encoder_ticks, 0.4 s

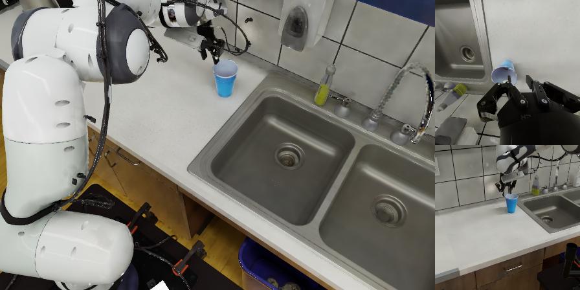R joints 27 38 -11 -88 -5 132 18, 708 198 344, 16 -12 -98, 0 99 -12, 46. Camera 14 -319 1098, 46 32 -83, 58 -82 0
2352,2476,1929,1044,1996,3546,2256,46

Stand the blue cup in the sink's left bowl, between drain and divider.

2333,2566,1933,1099,2007,3594,2250,46
